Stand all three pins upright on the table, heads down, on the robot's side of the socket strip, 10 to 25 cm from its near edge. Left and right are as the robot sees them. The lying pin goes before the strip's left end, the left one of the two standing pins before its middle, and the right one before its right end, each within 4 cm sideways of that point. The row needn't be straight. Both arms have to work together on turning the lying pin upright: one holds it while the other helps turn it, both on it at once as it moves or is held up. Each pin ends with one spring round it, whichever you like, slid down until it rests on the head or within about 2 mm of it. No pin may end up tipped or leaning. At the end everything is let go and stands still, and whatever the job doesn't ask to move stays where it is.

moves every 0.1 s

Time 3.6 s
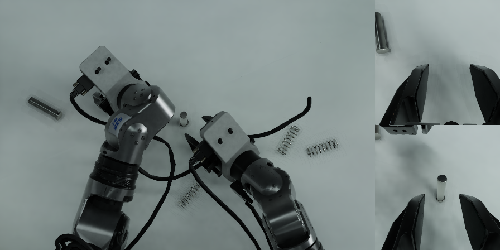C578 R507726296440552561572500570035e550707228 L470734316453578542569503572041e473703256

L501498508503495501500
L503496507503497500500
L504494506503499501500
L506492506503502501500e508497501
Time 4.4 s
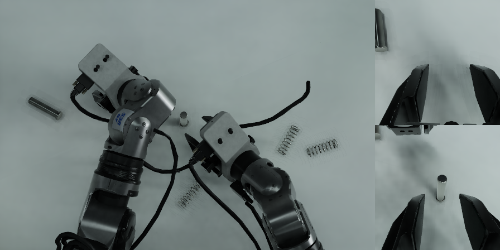C578 R507726296440552561572500570035e550707228 L470735317452578540565502576041e475702257

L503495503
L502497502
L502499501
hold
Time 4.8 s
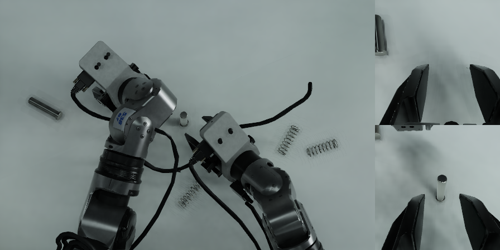C578 R507726296440552561572500570035e550707229 L470733318451577541566501575041e475701258

hold
hold
R494508508 L492496504495498494500
R489517515 L484491508491496489500
R486522517 L479498508487495484500
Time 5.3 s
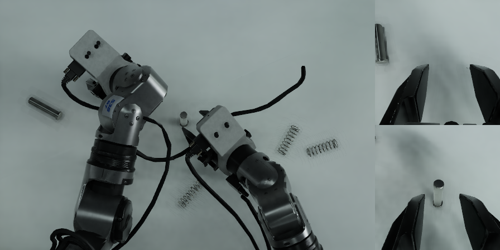C578 R505729299440551562572500569035e549708231 L467730321455581538565500576041e473698261

R486522514 L475510504485495482500
R489516510 L476515495485494481500
R491512507 L476512488486492481500
R494507503500499500465 L481505475488492483493
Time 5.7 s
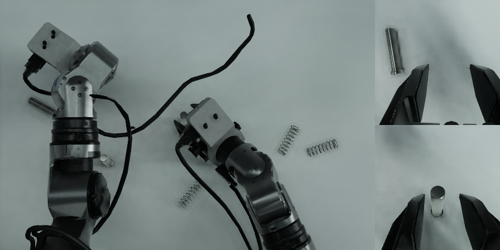C578 R502734303441552562572500569028e546708233 L457733319470593520558501582040e467693266

R497504501500499500465 L483498468491491485493
R497501500500499500479 L482495470494492490495
R497501499500499500489 L476499469493491493500
R497500499500499500489 L478501471493493493500
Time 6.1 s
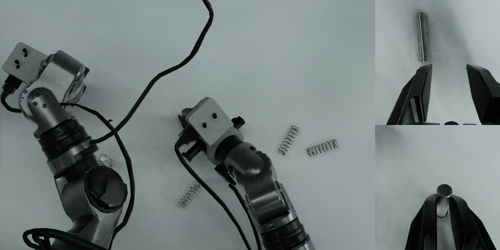C578 R502735303441552562572500569011e545708234 L453732310483598511551499586035e472692266

R497500499500499500489 L487504479494496494500
R498500500 L490507487495497495500
R498496500 L496506495498500497500
R499491500 L498502499
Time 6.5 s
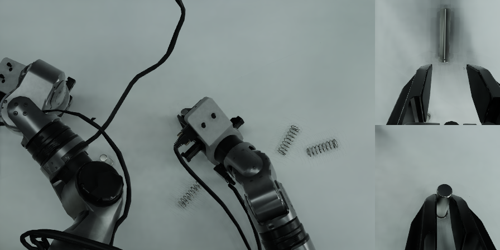C578 R502734303441552561572500569011e546708234 L450734305489599505547501588035e472691267

R513488505499502500490 Le504492504
R526487512499504500490 Le505491504
R532489514499505500490
R534492515499504500490 L498501500
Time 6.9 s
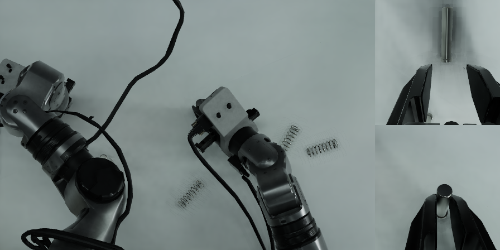C578 R509731306444553563574499567011e548706236 L450734305489599505547501588035e473689268

R537496515499503501490 L501499503
R540498517499504501490 L502498503
R540498517500504502490 L501498503e504491503
R537497517501503502490 L501498502e505490504
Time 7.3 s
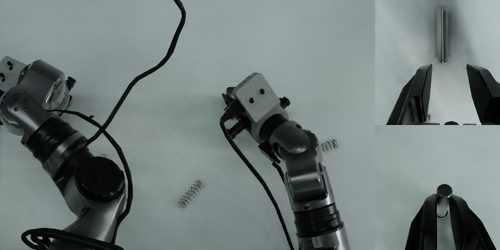C578 R522731312446555564576500564011e553703238 L450733306489599507548499587035e474688268

R534498515501503502490 L500501498
R523497511501502502490 L500503497
R520499509501503502490
R517500508502503502490
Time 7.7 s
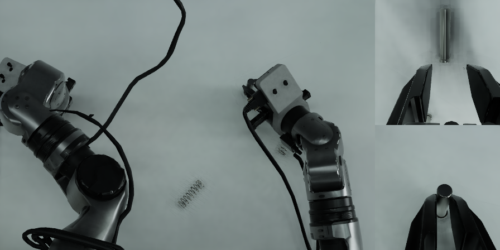C578 R529732315447554565578500563011e555701240 L450734305489599506548501588035e474687269

R518500508502503502490
R514498506502502502490
R511500505
R508501504 Le503494502
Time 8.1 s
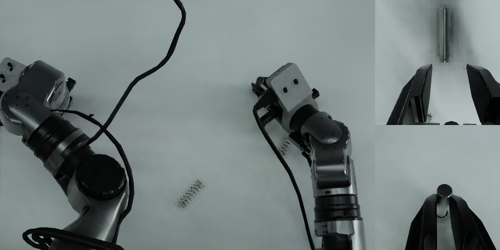C578 R533733316447553566579501562011e555701241 L450734306489599506548500588035e474687269

R507502504 Le503493502
R505502503
R504502503 L499501498
R503502503
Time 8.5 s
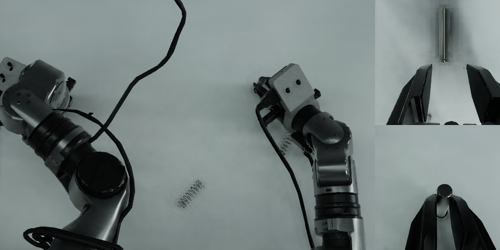C578 R533735317447552567579501562011e555701241 L450734305489599506548500588035e475686269

R503503502
R503502501
R503502500
R503502499
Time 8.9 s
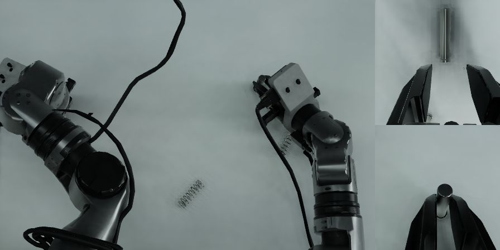C578 R533735317446551568578500562011e555701242 L450734305489599506548501588035e475685269

R503502499
R503502499
R503502500
R503502499
R503502499
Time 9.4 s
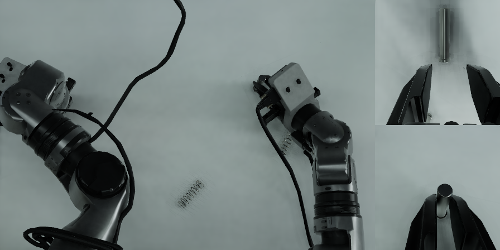C578 R533735317446551567579501562011e555701242 L450734305489599506548500588035e475685269

R502502499
R502502499
R502502499
R502502499
R502502499
R502502499
R502501500
R501501500
R501502500
R501501500500501499540 L496508500498499497500
R501501500500501499540 L492516500496498494500
R498497501502500500533 L492522501495498492500
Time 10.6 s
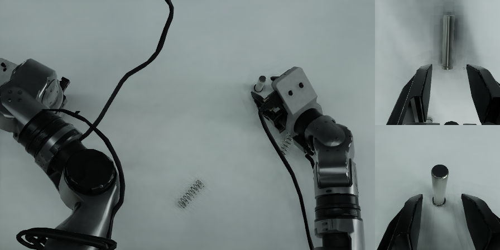C578 R535738316449554567580502560044e555701241 L448736305492600503547501589035e471685270

R494490505504498501513 L497523500495499491500
R496489503504498501500 L501519501496500492500
R498489500 L503515501498500494500
R501489497 L504510501499500496490
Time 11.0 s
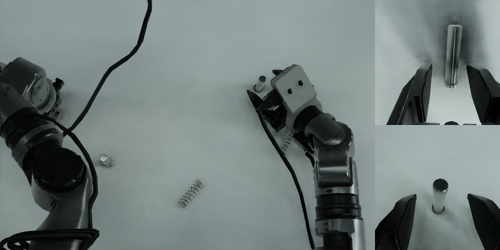C578 R535735316448552568579499561052e555701241 L447742306498600499547502588033e463686270

R503489494 L504506500500500497490
R506487492 L502503500500499498470
R506484491 L502502499500499498474
R498474492497499507500 L502502499500499498487
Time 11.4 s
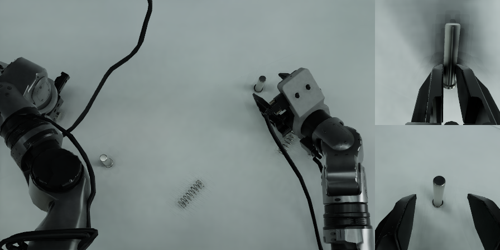C578 R537730314448552568579500561052e558701238 L447742306499600499547501588011e462686270

R488465494495497512500 L501502499500499498489
R488470496495497512500 L501502499500499499489
R479477499495496513496 L501502499500500499489
R471482503494495514500 L501502499
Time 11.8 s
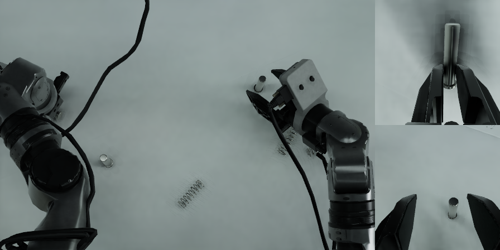C578 R531721313438548562576514564050e558699240 L447742306500600499546500589011e462686270

R472485504495496513500 L501502499
R470490503493495514492 L501497499
R467492503492495515492 L501493499
R471493503494496513495 L500493499
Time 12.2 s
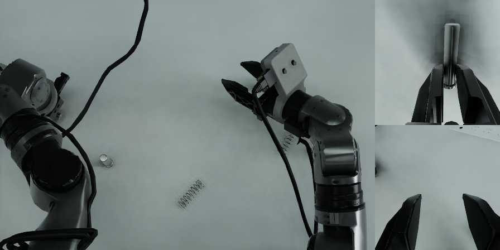C578 R520716315428541556568529567041e554698246 L447742305501600499546500589011e463686270

R470495502493495513493 L500489504502507504490
R466495503492494515493 L502486509505513508490
R471495502493495512500 L501487509504512508490
R470497501492496513495 L499488511506513510490
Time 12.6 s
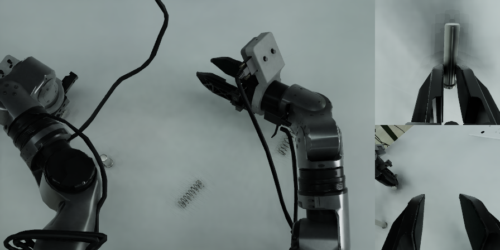C578 R510715316420534549560543568034e549697251 L449740307497600503556500583011e466686270

R466496502492495515500 L500490514507516511490
R471496502494496512500 L500492512505513509490
R479497502495497510500 L500492512505513509490
R479495502495497510500 L503493514507515510490
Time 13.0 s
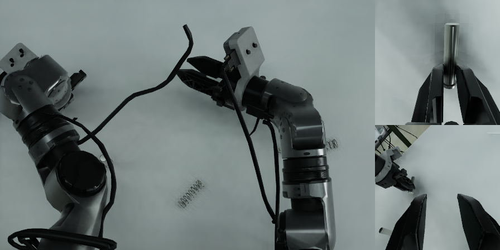C578 R501714317414527543551555566031e544696254 L451738310489599510569500572011e468687269

R478495503495496510500 L505493516509519512490
R483497503496497508500 L504491517510520512490
R491499501498498504500 L505490517511520512490
R494499500499499503500 L507489517511521511490
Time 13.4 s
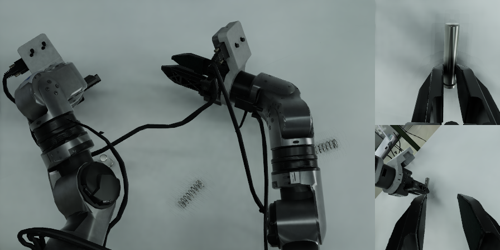C578 R496714318411523540545561565031e541695257 L454738314482596522584503554011e470692267

R496497500 L509489517512521510490
R496497500 L510488517513521509490
R496496500 L513487517514521508490
R496496500 L515486517514521508490
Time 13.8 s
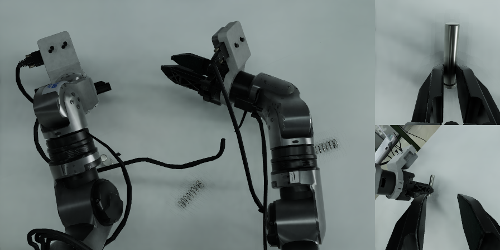C578 R496713318411522540545561565031e541694257 L457738317481591538594506533011e469697263

R497497500 L515485515514521507490
R498498500 L515485514514521507490
L516485512514521506490
L518485512514522505490
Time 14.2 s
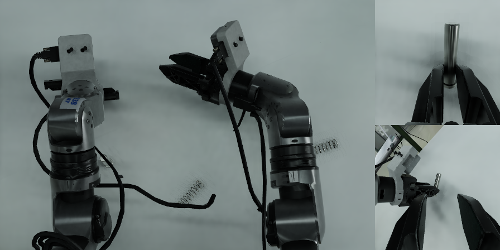C578 R496713318411521540544562565031e541694257 L461736320486584553599511510011e465702258

L519484510515522505490
L521483508515522504490
L523482506515521503490
L523481505515521503490
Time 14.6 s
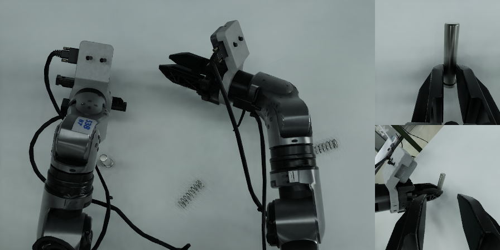C578 R495713318411521540544562565031e541694257 L468734321497575566597517485011e459705254

L525479503515521502490
L525478501515521502490
L528476499514521502490
L527476498514519502490
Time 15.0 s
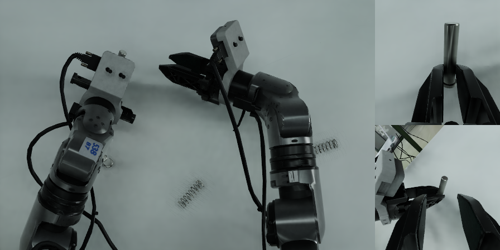C578 R495713318411521540544562565031e541694257 L476730319512567574590524463011e454706251

L521479499511513500490
L516481500509509500490
L512482501508507500490
L510483502508506500490
